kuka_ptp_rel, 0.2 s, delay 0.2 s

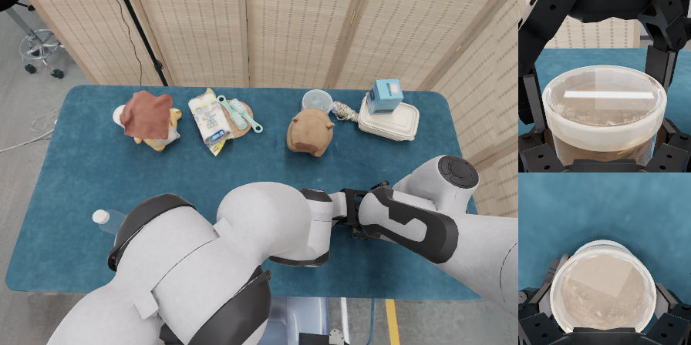R joints -13 9 0 -147 -1 157 5, 440 -351 58, 1 -1 -100, -88 -47 0, 82. L joints -36 51 -9 -101 -125 129 116, 440 -354 27, 6 -96 -26, -100 -6 0, 77. Camera 225 -20 833, 37 4 -93, 9 -100 0

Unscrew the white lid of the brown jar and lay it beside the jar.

R: PTP_REL {A1 0.47, A2 0.42, A3 -0.68, A4 0.26, A5 0.18, A6 0.68, A7 7.48}
R: GRIP(42.0)
L: PTP_REL {A1 -0.02, A2 -0.01, A3 0.03, A4 -0.01, A5 0.02, A6 -0.03, A7 0.08}
L: GRIP(37.5)
